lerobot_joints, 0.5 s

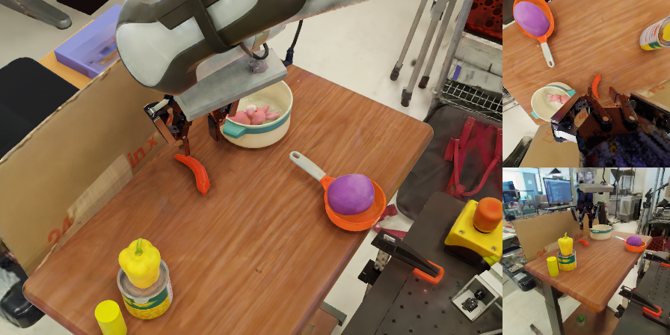R joints 11 29 -16 -108 11 134 8, 630 -30 97, -2 2 -100, 32 95 1, 46. Camera 218 385 743, 39 -50 -77, -79 -61 0
{"j1.pos": 11.5, "j2.pos": 28.5, "j3.pos": -15.7, "j4.pos": -107.5, "j5.pos": 11.1, "j6.pos": 133.6, "j7.pos": 8.2, "grip.pos": 52}

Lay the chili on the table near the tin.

{"j1.pos": 13.0, "j2.pos": 37.0, "j3.pos": -16.0, "j4.pos": -108.0, "j5.pos": 14.8, "j6.pos": 143.0, "j7.pos": 16.9, "grip.pos": 52}
